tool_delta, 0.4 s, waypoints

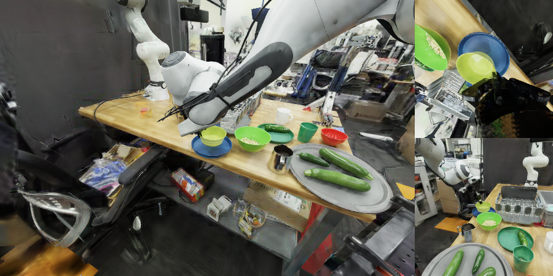R -27 359 587, 17 90 39, -94 27 -20, 4. Camera 436, 1 54 84, 100 -2 0

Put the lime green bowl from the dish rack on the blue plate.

R501499501500501500496
